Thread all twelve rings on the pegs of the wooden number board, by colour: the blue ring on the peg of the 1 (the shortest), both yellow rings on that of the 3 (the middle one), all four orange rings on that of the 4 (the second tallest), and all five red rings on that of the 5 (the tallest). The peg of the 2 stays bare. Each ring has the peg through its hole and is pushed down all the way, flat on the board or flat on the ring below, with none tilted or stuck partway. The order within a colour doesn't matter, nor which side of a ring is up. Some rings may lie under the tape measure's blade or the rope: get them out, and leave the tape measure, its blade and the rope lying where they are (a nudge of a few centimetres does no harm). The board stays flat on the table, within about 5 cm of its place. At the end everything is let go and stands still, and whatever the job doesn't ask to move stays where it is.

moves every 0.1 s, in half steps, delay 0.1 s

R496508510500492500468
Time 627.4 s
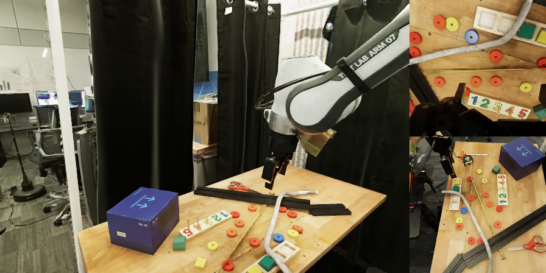C515 R549577400497598519436513424083e617466302

R493516518498486498468
R480540545496466496470
R468560573496452496481
R453586606492434494490
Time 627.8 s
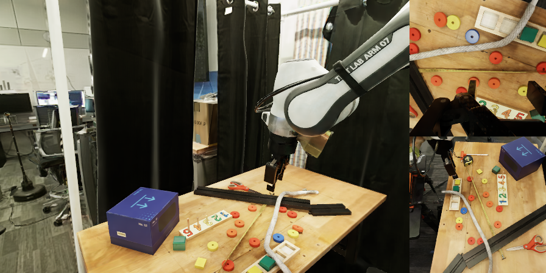C515 R548581403497598518447514416051e613466307

R444606627490422494500
R435618643491410490500
R432624653491402490500
R430628657493398488500
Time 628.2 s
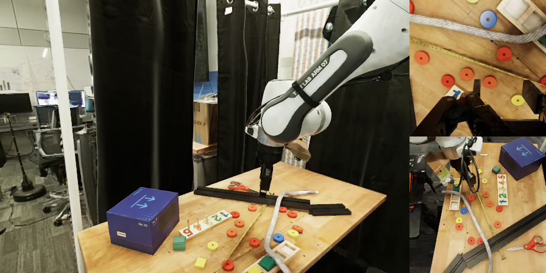C515 R543593416495599512480510403050e601468323

R430626657493398490500
R434626651491402490500
R435626643489406489500
R444612619488416491500
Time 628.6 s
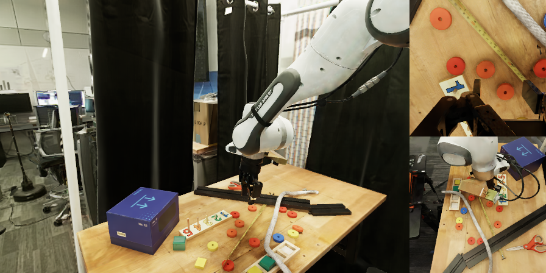C515 R535611435497600506531507405050e584480345

R451598598490426496500
R464574570492446498500
R475552551494460498500
R484528533496476498500
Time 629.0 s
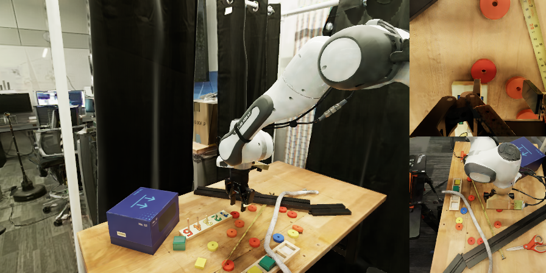C515 R529626448499600501561501421050e576494360

R491514522498486498500
R495504514498492498500
R498498510500494498500
R500496508
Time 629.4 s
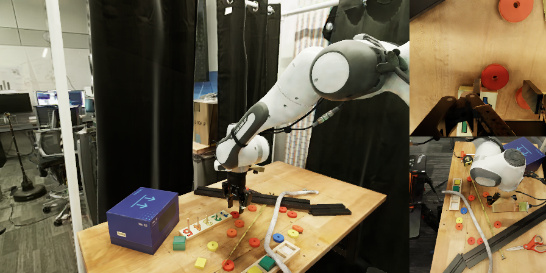C515 R528630450500600500566500425050e575499364

R500494506
R500496506
R500496506
R500496504
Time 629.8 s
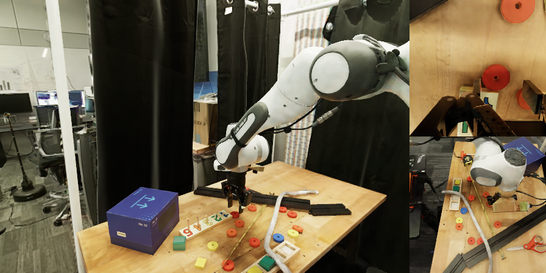C515 R528630451500600500567500426050e575499364

R500498504
hold
hold
hold
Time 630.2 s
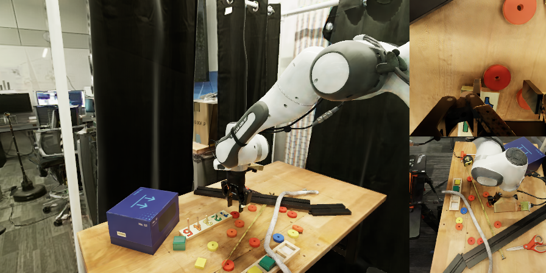C515 R528629451500600500568500426050e575499364

hold
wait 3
R500510502
R500522502
R500532504
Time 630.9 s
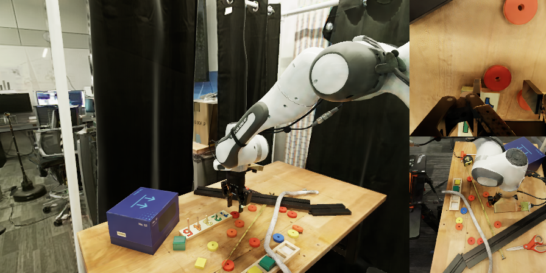C515 R528630451500600500568500426050e575500364

R500538504
R498534506
R496528508
R496516510
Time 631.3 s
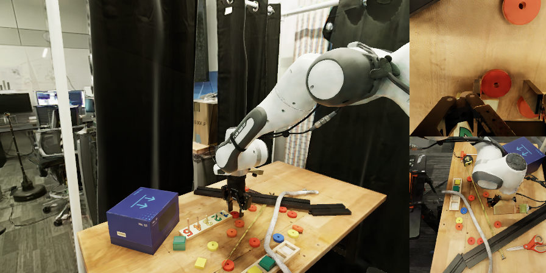C515 R528634450501600498568498426050e574502366

R496508510
R496502510
R496500510
R496502510
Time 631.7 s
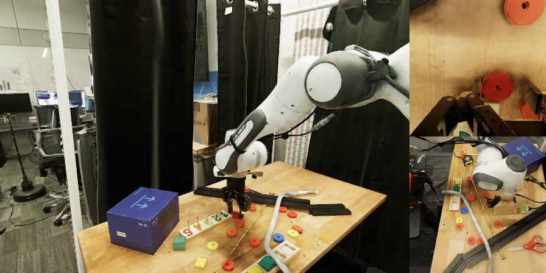C515 R528636451501600499568498426050e574503366

R498502506
R498502502502500502478
R500502500500500502478
R500502498500500500481
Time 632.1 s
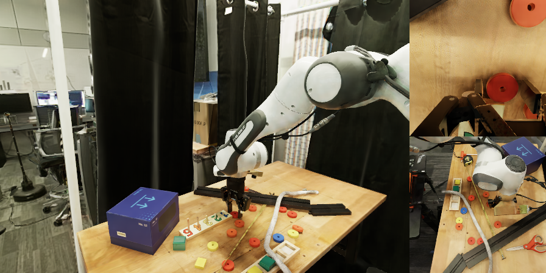C515 R528636452500600500568500426037e574503367

R502504498500500500491
R502504498500500500493
R502504498500500500493
R502504498500500500493
R502504498
R502504496
R502504496
R502504496
R502504496
R502490496
R502476496
R502436494
R504396494500504500490
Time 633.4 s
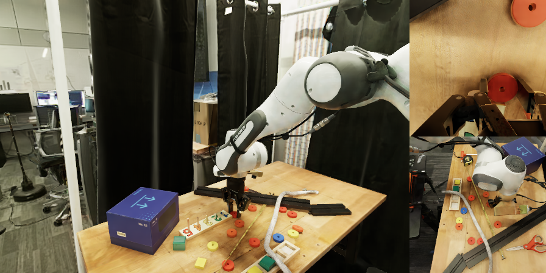C515 R528636452500600500568500426036e575503366

R497370486498514500490
R493360472496526498490
R461388440494542498490
R426420412494552498490
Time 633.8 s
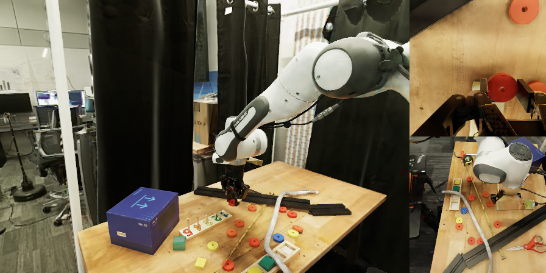C515 R525619453498600502561503421036e575497362

R389454388494562496490
R368474375494568496490
R362482375494572496490
R366484381496572496490
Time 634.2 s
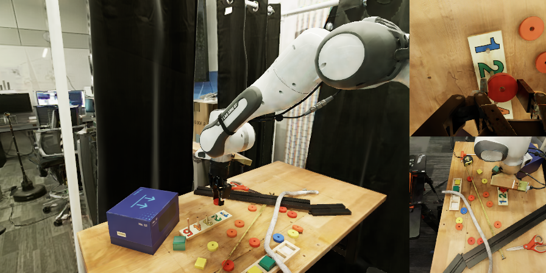C515 R508616440498600501539502408036e571494356

R391488402496568498490
R408496423496562498490
R438504453498548498490
R459512476498538498490
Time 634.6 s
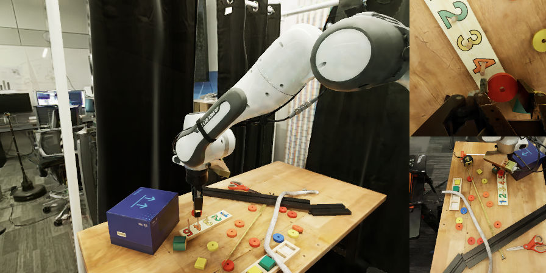C515 R490616424499600501510501400036e564494349

R478512493498526500490
R486510501498518500490
R490506505498512500490
R488502505500510500490
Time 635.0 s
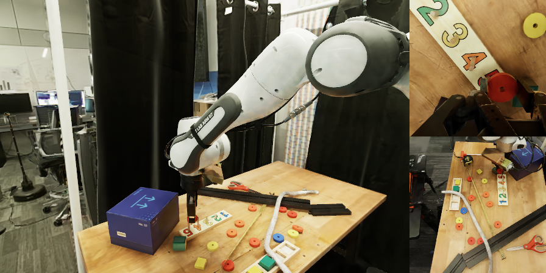C515 R487619421500600500499500400036e561496349

R488498503500508500490
R488494501500508502490
R488492501500506502490
R488490501500506502490
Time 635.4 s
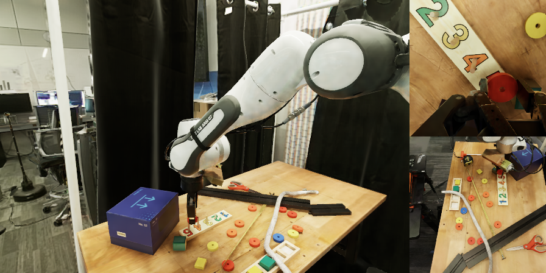C515 R487620422500600500499500400036e561496349

R488490499498506500490
R490492499
R494494500
hold
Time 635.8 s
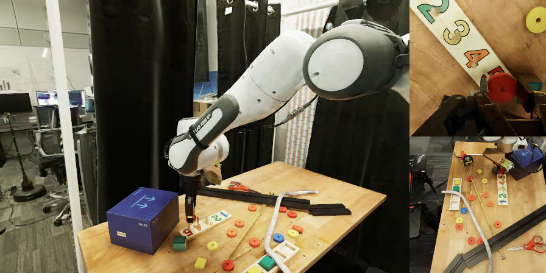C515 R485619422499600501497501400036e560496348

R502500496
R504500498
hold
hold
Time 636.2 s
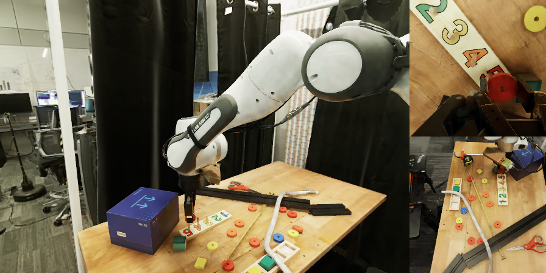C515 R485619422500600500496500400036e560497348

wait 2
R498500500
R496502500
R496502504
R496504506
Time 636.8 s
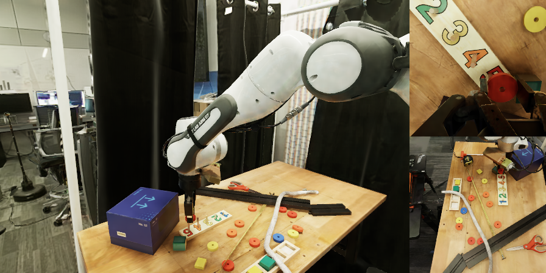C515 R485619422500600500496500400036e560497348

R494504504
R494504504
R496504504
R496504506
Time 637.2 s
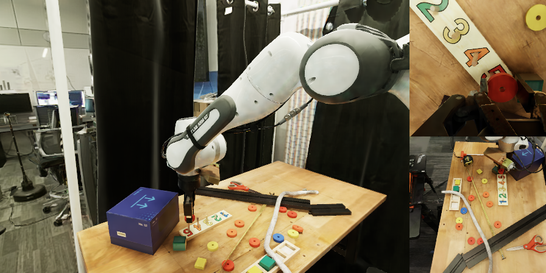C515 R485620423501600500496500400036e559498349

R496502504
R494502502
R496502504
R498502504
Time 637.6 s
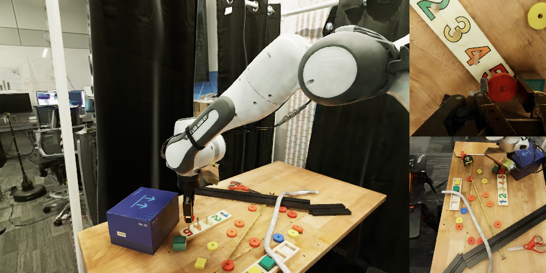C515 R484620423501600500496500400036e559498349

R498504502
R496504502
R498504502
R500504504
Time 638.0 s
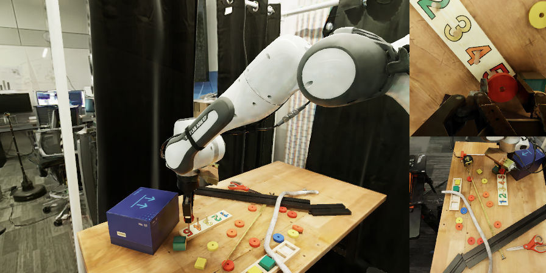C515 R484620423501600500496500400036e559499349

R498502502
R496504502
R498504502
R500504504
R498504502
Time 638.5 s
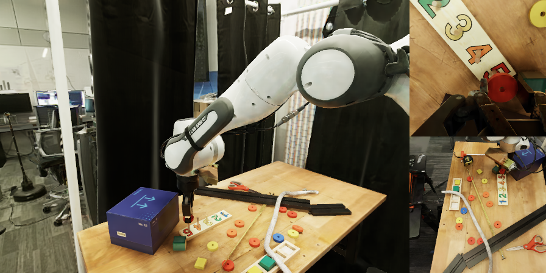C515 R484620423501600500496500400036e558499349

R496506502
R498506502
R498506504
R498506504
R500506502
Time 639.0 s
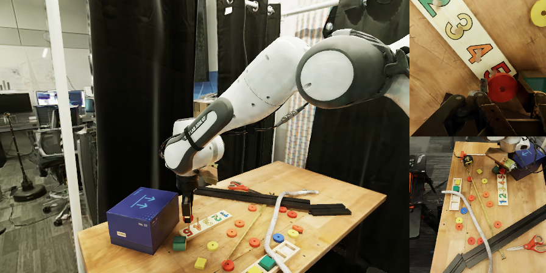C515 R483620424501600500496500400036e558499349

R500506502
R500506502
R500506502
R500506502
R500506502
hold
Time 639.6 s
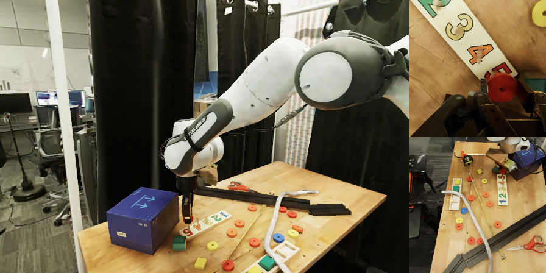C515 R483621424501600500496500400036e558500350

R496496500
R496494500
R498496498
R500496498
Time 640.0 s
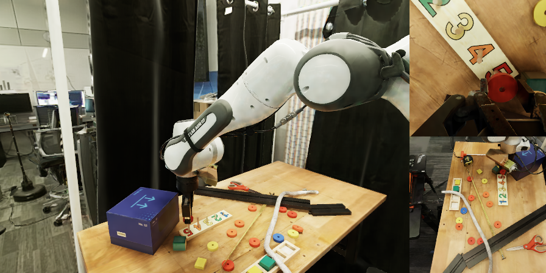C515 R483622424501600499496499400036e558501350

hold
hold
hold
hold
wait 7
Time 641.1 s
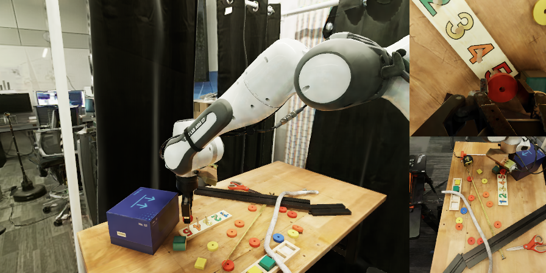C515 R483621424500600499496499400036e558500350

hold
R502502498
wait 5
R498506502
R496514504
R496524504
R496532506
R494542508
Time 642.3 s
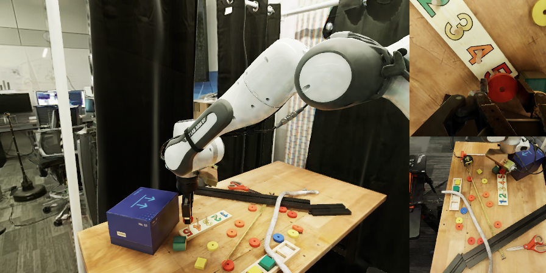C515 R483622423500600499496499400036e558501350

R494550510
R492552510
R491552512
R491548512
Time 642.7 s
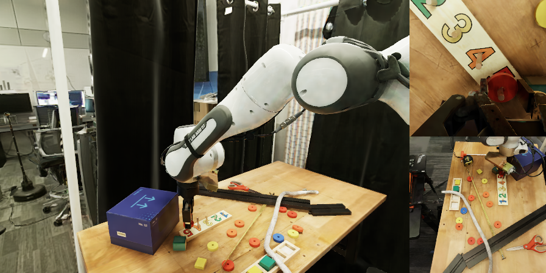C515 R484627423500600499496499400036e557502351

R489542511
R491532512
R491522512
R489516511502500502517
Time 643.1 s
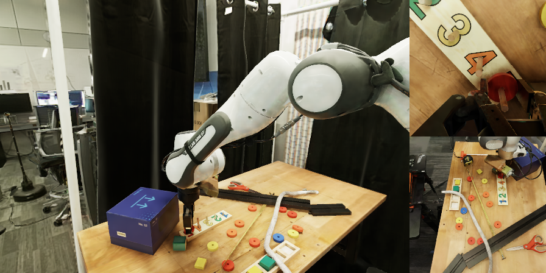C515 R484631423501600499496499400036e556504352

R489514511502500502517
R492514510500500500516
R494516508500500500508
R494514508
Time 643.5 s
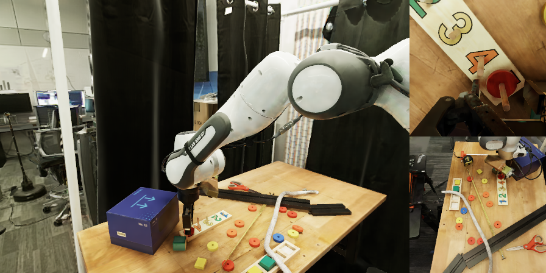C515 R484631423500600500496500400053e556505352

R492510510
R492506508
R494502506
R496500502
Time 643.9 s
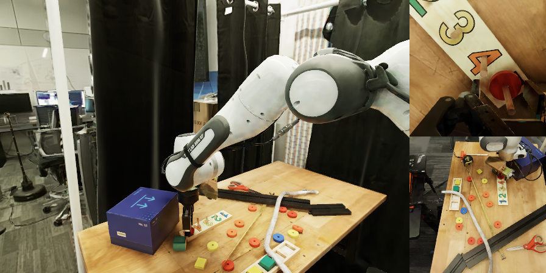C515 R483633424500600500496500400053e556506353

hold
hold
R502496498
R502496498
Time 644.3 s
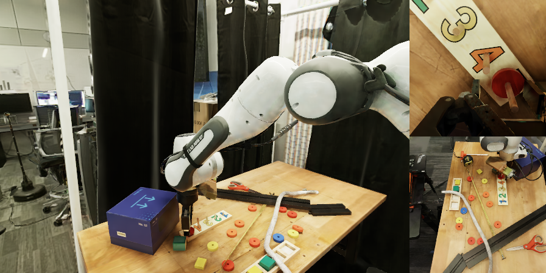C515 R482633425500600500496500400053e555506353

R504480496
R504466496
R506430494
R510396493
R537394484
R563402477498502498500
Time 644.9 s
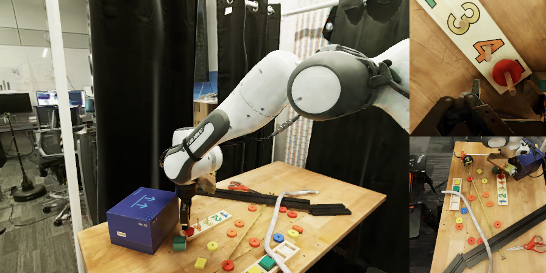C515 R481626426498600501496501400053e557503352

R616444462498508496500
R661480448498512494500
R693506438498518496500
R708514432500522498500
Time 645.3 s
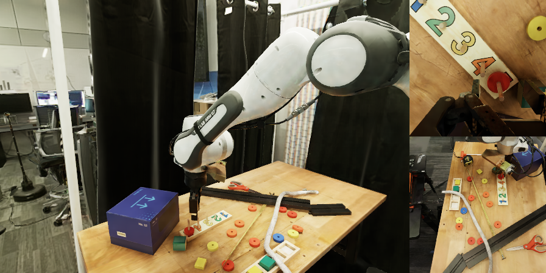C515 R493618424499600499492499400053e564494349

R710516426502524500500
R706512424502526500500
R678514427502526502500
R650516433502526502500
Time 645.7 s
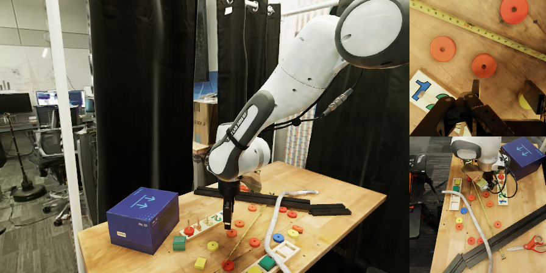C515 R521624418501600499480500402053e573485345

R603518447502520504500
R568518459502516502500
R537512472502510502500
R519508481502506502500
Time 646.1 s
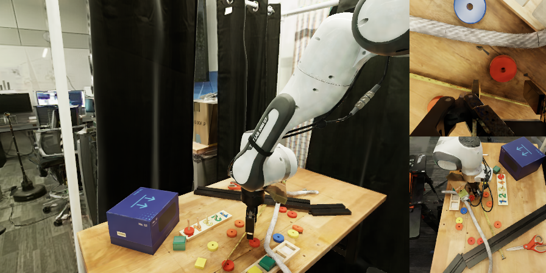C515 R536629412501600499471500404053e579481344

R511500487
R508496490
R508496490
R506496490
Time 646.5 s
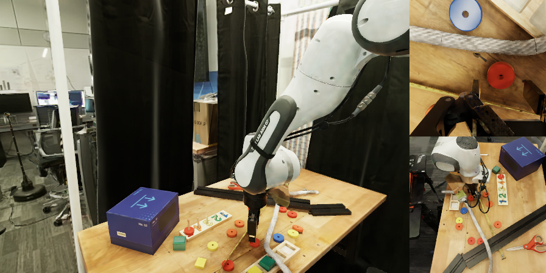C515 R537630411501600499469500405053e579481344

R508496490
R506494490
R504492492
R502490494
